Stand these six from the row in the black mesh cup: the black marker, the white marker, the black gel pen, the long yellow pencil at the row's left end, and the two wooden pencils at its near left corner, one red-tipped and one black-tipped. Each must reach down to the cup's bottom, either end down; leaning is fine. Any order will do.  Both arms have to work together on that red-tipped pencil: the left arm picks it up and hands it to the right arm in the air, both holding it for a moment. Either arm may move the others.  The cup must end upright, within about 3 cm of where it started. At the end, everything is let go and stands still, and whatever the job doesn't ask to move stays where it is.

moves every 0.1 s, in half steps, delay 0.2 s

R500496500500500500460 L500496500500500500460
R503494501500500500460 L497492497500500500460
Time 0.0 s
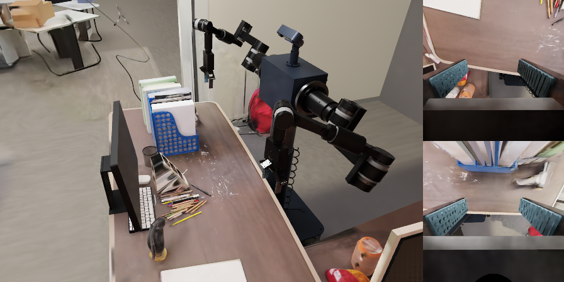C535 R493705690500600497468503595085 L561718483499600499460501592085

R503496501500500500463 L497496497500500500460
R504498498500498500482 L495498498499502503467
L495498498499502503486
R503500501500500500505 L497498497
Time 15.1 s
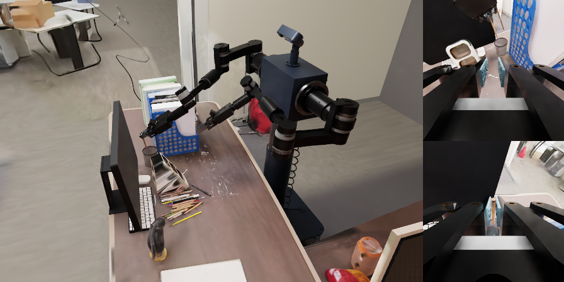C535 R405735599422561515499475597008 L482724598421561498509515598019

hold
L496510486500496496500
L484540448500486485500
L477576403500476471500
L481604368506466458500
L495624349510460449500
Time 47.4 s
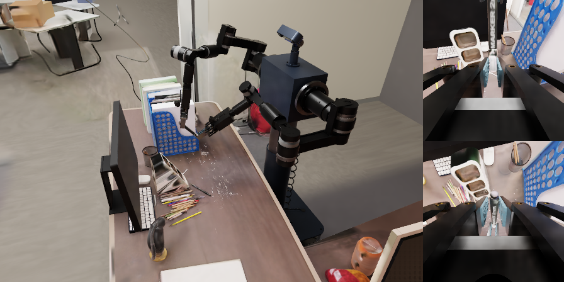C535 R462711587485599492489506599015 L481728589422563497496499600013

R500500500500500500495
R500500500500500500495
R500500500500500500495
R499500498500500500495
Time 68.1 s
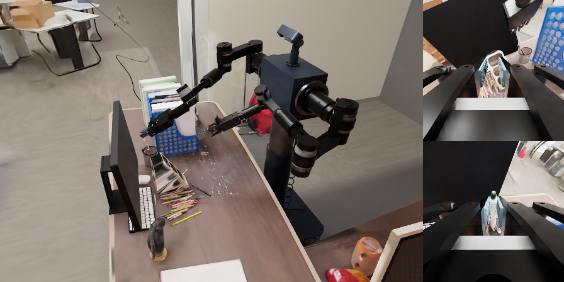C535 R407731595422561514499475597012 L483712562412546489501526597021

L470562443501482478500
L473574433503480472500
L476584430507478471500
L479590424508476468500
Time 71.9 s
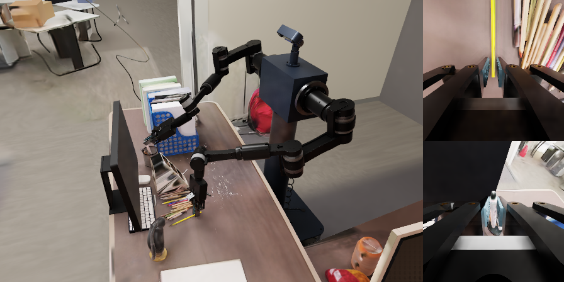C535 R409747599422561514498475597012 L482789510493600495447501584010

R501524508 L498500501501500502495
R500500500 L500500500500500500500
R500500500 L500500500500500500500
R501506502 L496502502
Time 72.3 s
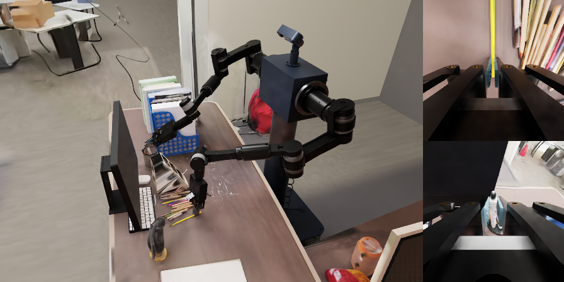C535 R409751600422562514498475597012 L482789510492600495447500585005

R501504502 L498500501500500500507
hold
hold
hold
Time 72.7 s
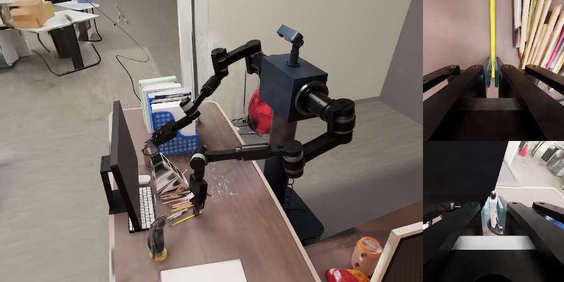C535 R409751600422561514498475597012 L482789510492600495446500584005

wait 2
R501510502 L500496500
R502522505 L500494500
R501516506 L500496500
R501516506 L500492500
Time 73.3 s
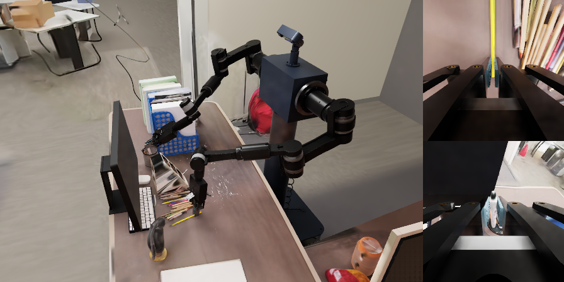C535 R409753601422561514498475597012 L482789511492600495447500585005

R502522505 L498488501
R502514504500500500516 L497482499
R501504502500500500516 L500476500
R500500500500500500513 L508478503499492512500
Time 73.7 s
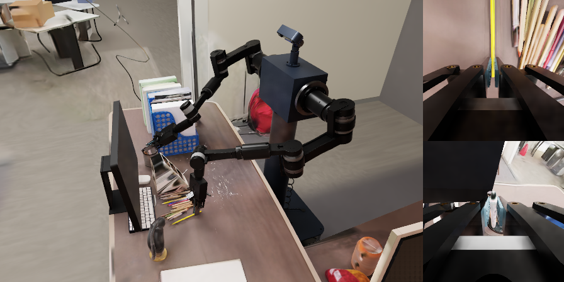C535 R410756602422561514498475597014 L482786511492600495447500585005

R500500500500500500505 L513484505497484519500
L512492497499492512500
R504490500 L513492499499490512500
R510482498 L515486504497482519500
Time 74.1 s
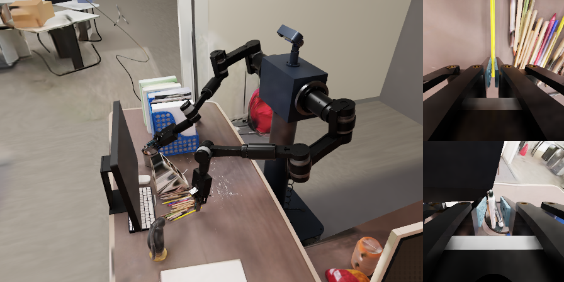C535 R410756602422561514498475597025 L484782512484598493441496581005

R510480498500500500513 L517484503498484521500
R510478498500500500513 L518486501498484521500
R511478500500500500510 L519486503496482521500
R511478500 L519484503496482521500
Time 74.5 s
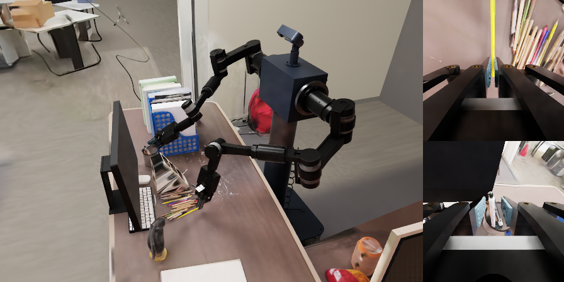C535 R412752601422561514497475597035 L487779513471595489431487571005

R511478500 L517484503498482521500
R510478498 L517484503498484521500
R505488498 L512492501499492512500
R502496499
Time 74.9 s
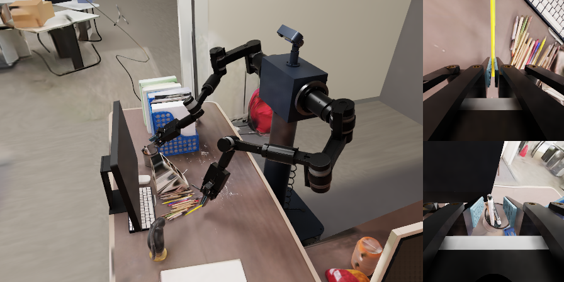C535 R414748601422561514497475597036 L491775514458589482424477561005

hold
hold
hold
R501498502500502500500
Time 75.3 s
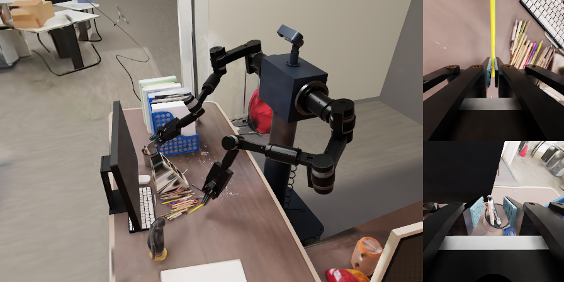C535 R415747601422561514497475597036 L491775514457588482424476561005

R507492506500504496500
R517482508499506487500
R525472511499510483500
R535462511499512478500
R550454504497510473500
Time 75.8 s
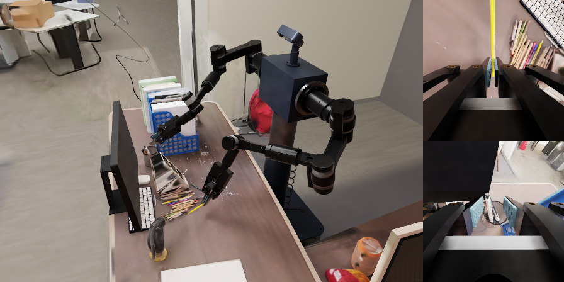C535 R417744604428567518501476597036 L491775514457588482424476561005

R563446494493508470500
R573438487493506468500
R585430480494502467500
R591424473492498466500
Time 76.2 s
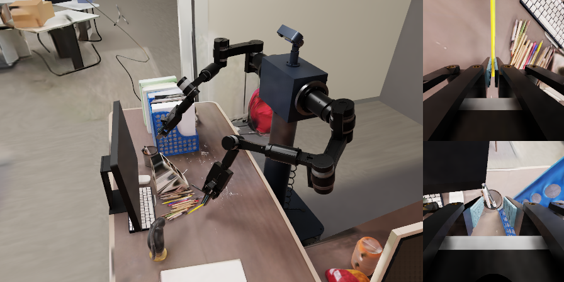C535 R431733603446582519502479598036 L491775514457588482424476561005

R594424470490496467500
R591422469490494472500
R587426468489490476500
R574436474491490480500
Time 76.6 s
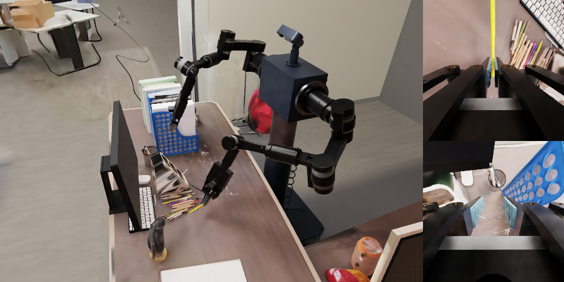C535 R451717596468594512494486599036 L491775514457588482424476561005

R555452482494494485500
R533472490497496493500
R512488497
hold
